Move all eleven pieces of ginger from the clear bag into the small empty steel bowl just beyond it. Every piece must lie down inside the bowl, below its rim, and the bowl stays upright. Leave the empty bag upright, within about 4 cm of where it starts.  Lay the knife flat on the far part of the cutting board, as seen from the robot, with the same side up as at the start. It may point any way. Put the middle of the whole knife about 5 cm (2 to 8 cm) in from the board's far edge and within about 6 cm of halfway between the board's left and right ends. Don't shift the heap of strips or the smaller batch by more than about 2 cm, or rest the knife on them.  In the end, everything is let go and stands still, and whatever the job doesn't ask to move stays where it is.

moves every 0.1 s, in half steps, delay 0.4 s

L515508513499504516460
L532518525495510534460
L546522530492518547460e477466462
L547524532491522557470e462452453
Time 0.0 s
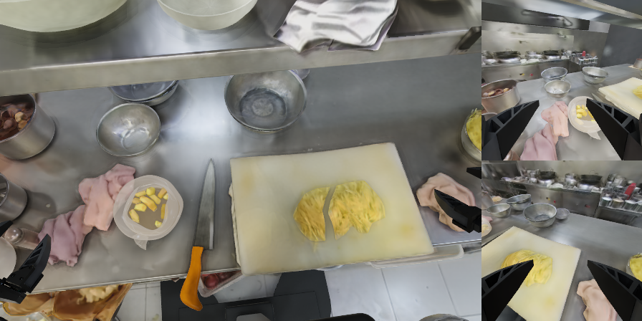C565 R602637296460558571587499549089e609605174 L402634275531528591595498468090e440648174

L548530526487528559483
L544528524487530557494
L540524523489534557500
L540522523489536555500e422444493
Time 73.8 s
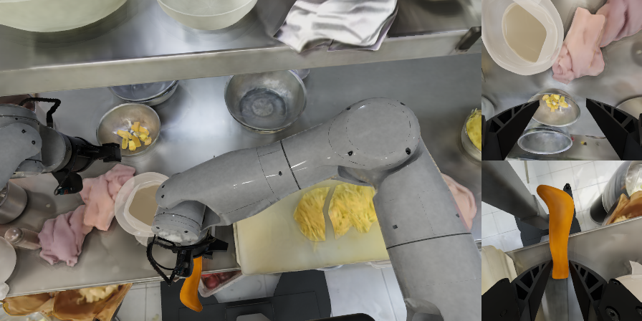C565 R474680271497598483402501520028e550591295 L415660321505594534401508491089e391565229

R575496564500558500490
R582498573500558502490
R590498576500556502490
R597498582500554500490
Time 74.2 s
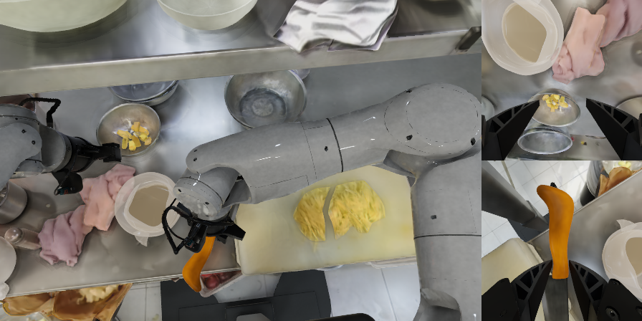C565 R486672283491599486416500554028e567587295 L415660321505594534401508491089e391565229

R599498585500550502490
R601498591500548502490
R603496593500548500490e563490461
R595506586500544500490e549494468
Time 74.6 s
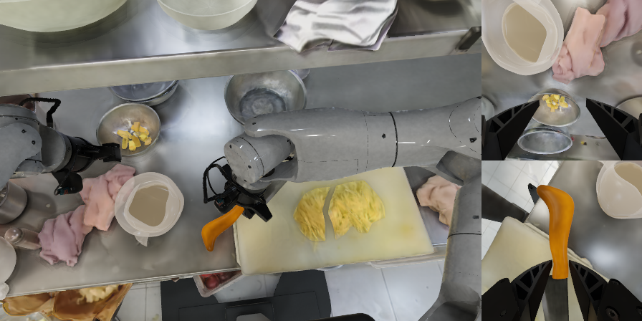C565 R504672298486599490445500583028e586588290 L415660321505594534401508491089e391565229

R589518582502540500490
R558532551500526500490
R528540524500512500490
R507534507
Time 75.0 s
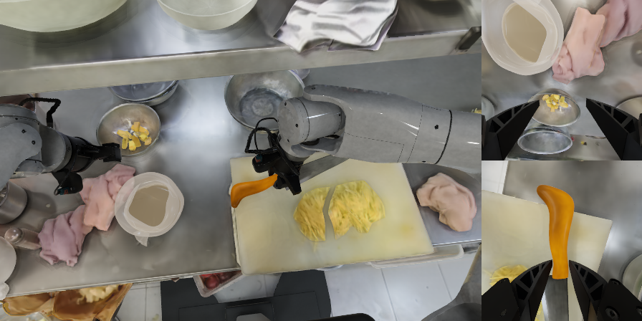C565 R525672316483598495475500597028e600589283 L415660321505594534401508491089e391565229

R502528502
R498514502500500500514
R498506500500500500512
R498500502502500500510
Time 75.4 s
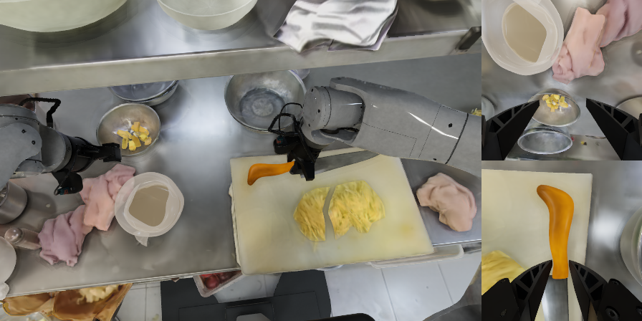C565 R533680323483599497487500599028e603591281 L415660321505594534401508491089e391565229

hold
hold
hold
hold
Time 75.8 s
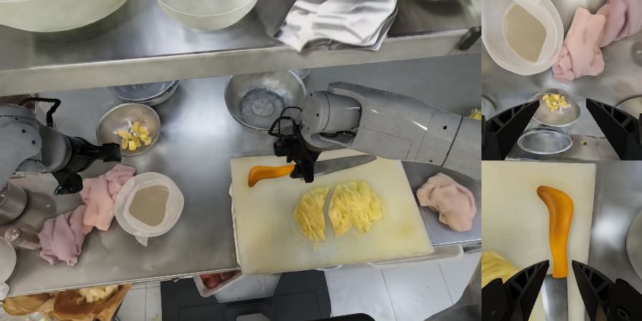C565 R533682323483599498487500599039e603592281 L415660321505594534401508491089e391565229

R502482502
R506462501
R512428495
R517404487
R516414473502500502540
R515436459502500500540
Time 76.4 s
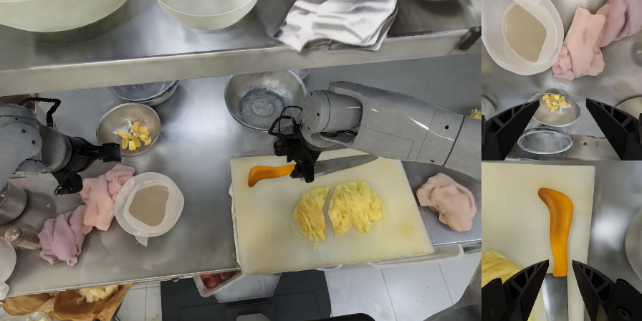C565 R533678323483599498487500599039e604590279 L415660321505594534401508491089e391565229

R508470471500500500535
R501490494500500500517
R500498500500500500507
hold
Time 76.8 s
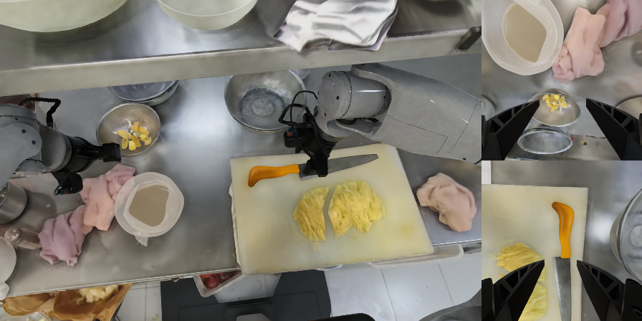C565 R537662317483599498488500599073e609584275 L415660321505594534401508491089e391565229

hold
hold
hold
hold
